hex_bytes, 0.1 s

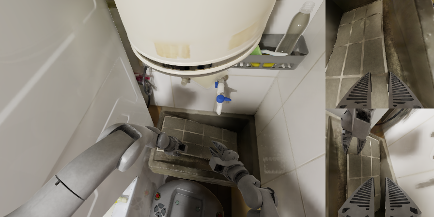R 143 856 317, -25 59 77, 36 -68 64, 29. L -33 1018 362, 27 95 17, -30 25 -92, 49. Camera 978, -11 83 55, 99 14 0

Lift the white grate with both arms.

800800800800800800BF48197F27F980080080098B
